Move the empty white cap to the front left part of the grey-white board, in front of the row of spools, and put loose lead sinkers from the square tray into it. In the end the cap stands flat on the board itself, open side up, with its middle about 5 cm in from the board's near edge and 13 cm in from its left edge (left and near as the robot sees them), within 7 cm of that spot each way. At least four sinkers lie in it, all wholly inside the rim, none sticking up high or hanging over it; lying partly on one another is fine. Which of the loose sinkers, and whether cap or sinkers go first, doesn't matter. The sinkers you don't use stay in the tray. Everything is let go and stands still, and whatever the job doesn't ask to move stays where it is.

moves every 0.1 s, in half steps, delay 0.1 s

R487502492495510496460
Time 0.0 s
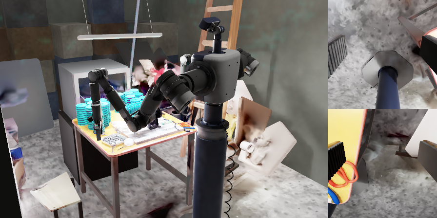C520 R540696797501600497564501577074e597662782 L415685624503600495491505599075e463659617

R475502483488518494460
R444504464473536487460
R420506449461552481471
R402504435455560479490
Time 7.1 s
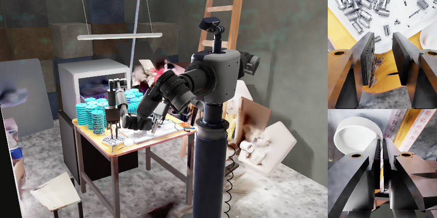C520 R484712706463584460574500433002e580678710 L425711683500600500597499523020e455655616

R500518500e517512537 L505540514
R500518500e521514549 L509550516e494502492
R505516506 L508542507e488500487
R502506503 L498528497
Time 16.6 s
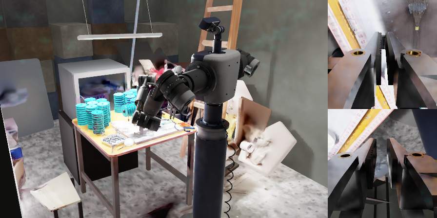C520 R515693718486584448596500474011e586675754 L468708702499600500468500595004e467654628

L571510539499458498500e500468527
L529520519500480503495e487480510
L505528506500498503495
L499520498498500501495
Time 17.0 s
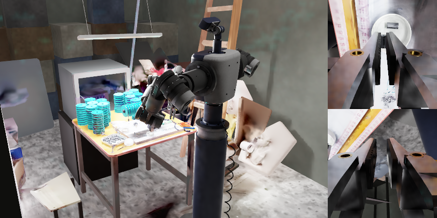C520 R515693718486584448596500474011e586675754 L481711710500600500444500583006e472651633

L500506497500500500508
hold
hold
hold
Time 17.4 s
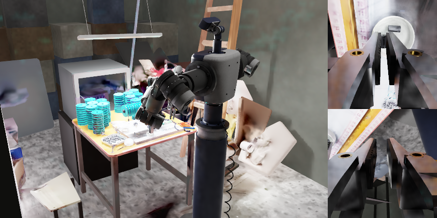C520 R515693718486584448596500474011e586675754 L481713709500600499444501583006e472652633

hold
L500500500500500500514
L500500500500500500513
L500500500500500500510
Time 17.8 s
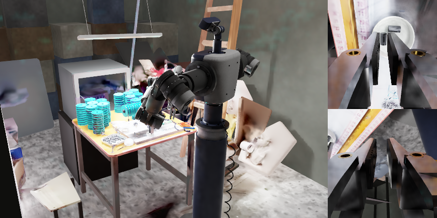C520 R515693718486584448596500474011e586675754 L481713709500600499444500583012e472652633

hold
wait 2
L499486498
L496472498
L477468489
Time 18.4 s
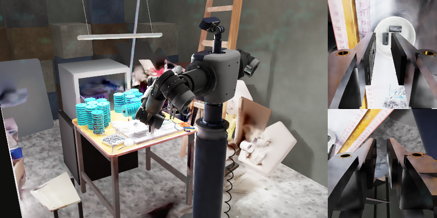C520 R515693718486584448596500474011e586675754 L481712709500600499445501583017e471652632

L456472478500496500500
L426482460500492500500
L406492447500490500500
L394496441500488500500
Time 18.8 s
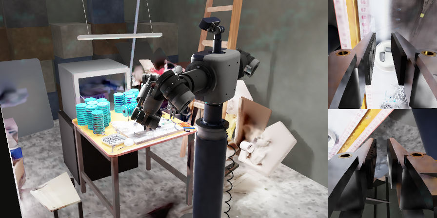C520 R515693718486584448596500474011e586675754 L471707703501600499442501581017e465651628

L391496444500488500500e433498443
L387496452500488503500e434486447
L381496456500488503500
L385496466500490500500
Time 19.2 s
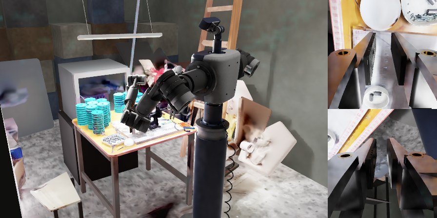C520 R515693718486584448596500474011e586675754 L449706692500600499436501577017e453650618

L390498472500490500500
L416510477498492501500
L443524480498494501500
L468530484
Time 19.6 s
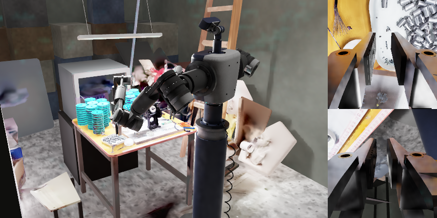C520 R515693718486584448596500474011e586675754 L430707688500600499432501573017e445647613

L485532486
L494520492
L498506497
hold
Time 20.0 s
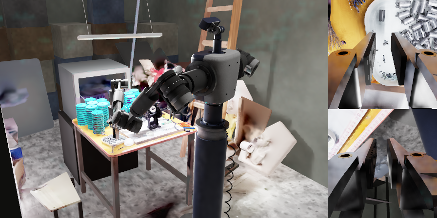C520 R515693718486584448596500474011e586675754 L427711686500600499431501572017e444648610

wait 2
L498510497500500500495
L494520492500500500495
L489534486500498500495
L487544482
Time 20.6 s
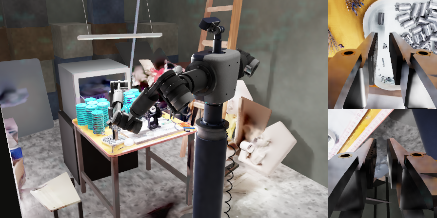C520 R515693718486584448596500474011e586675754 L425714685500600500431500572013e444649609

L492538486
L497528492
L500514497500500500495
L502506499500500500495
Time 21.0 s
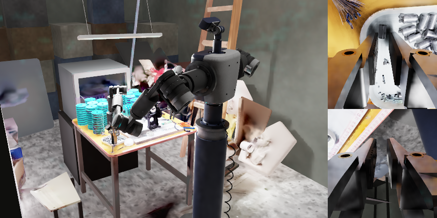C520 R515693718486584448596500474011e586675754 L424721683500600500430500572011e445651606

L500502500500500500495
L500500500500500500495
L500500500500500500495
L500500500500500500495
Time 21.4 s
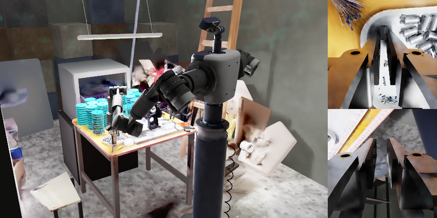C520 R515693718486584448596500474011e586675754 L424721683500600500430500572007e445652606

L500486500500500500508
L500472500
L514456505500510500500
L526446508500518500500
L557456517503540500500
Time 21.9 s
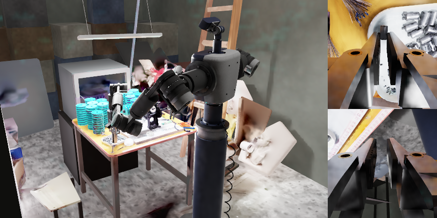C520 R515693718486584448596500474011e586675754 L426715682500600498434501575007e444650607

L585468521503560500500
L603476528500570500500
L608478532500574500500e531506539
L608482542500576500500e541506549
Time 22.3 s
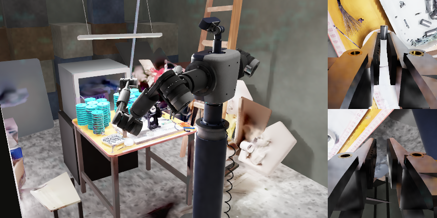C520 R515693718486584448596500474011e586675754 L443708687500600499473501596007e446649611

L611488552502576499500
L605496561502576499500
L597502567500574500500
L592502571501572502500e561486569
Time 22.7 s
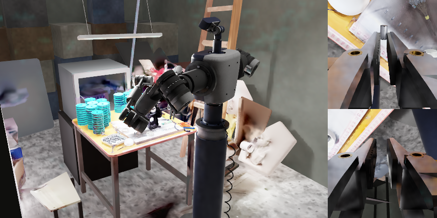C520 R515693718486584448596500474011e586675754 L465707697500600500530500595007e454648622

L591504569501570502500e572490566
L579512553499552498500
L553514538500536500500
L524522519500518500500
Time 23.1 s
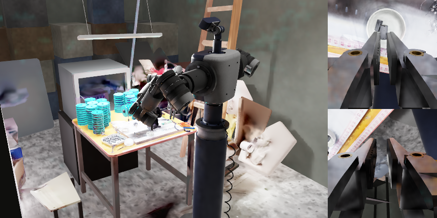C520 R515693718486584448596500474011e586675754 L481709710500600500569500573007e464645633

L508528504e527524500
L502518499e523524498
L509508498
hold
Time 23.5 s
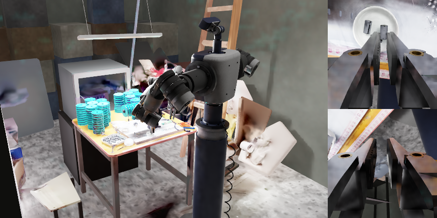C520 R515693718486584448596500474011e586675754 L483714711500600500572500569007e468647634

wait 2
L502496503
L502494506
L501496504500500500519
L501498502500500500519
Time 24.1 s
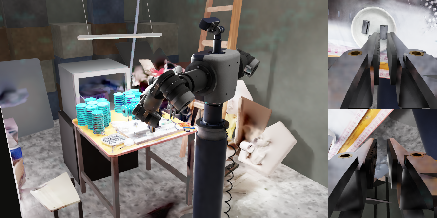C520 R515693718486584448596500474011e586675754 L483713711500600500572500569009e468647635

L501500502500500500514
hold
hold
hold
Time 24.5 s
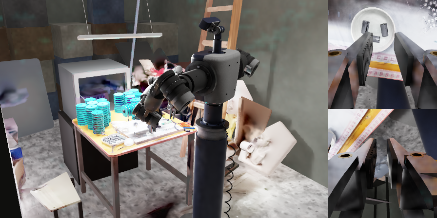C520 R515693718486584448596500474011e586675754 L483713711500600500572500569024e468647635

hold
L499486498
L498472497
L478470484502504499500e490506490
L459472471500508500500e478512477
L436486450500512500500
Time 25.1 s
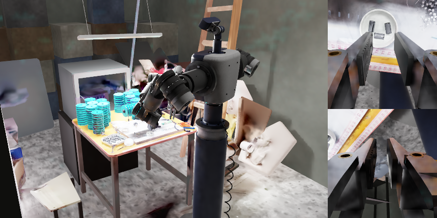C520 R515693718486584448596500474011e586675754 L481707710500600500574500567024e466646633

L415496436500516500500
L401502427500516500500
L398500426500518500500
L389500440500518503500e449506441
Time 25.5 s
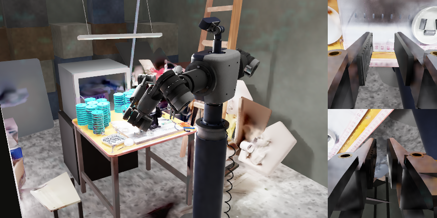C520 R515693718486584448596500474011e586675754 L465706697501600500582499557024e455649623

L382498458500518503500e455494453
L391498484500516500500
L390498499500512500500
L420510507500508500500
